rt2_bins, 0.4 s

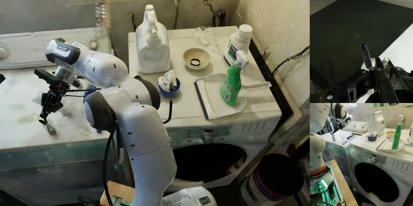R 256 629 167, -84 23 -50, 35 92 -18, 10. Camera -123 -5 979, 57 19 -80, 31 -95 -1

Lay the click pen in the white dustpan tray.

0 140 131 187 128 128 128 255
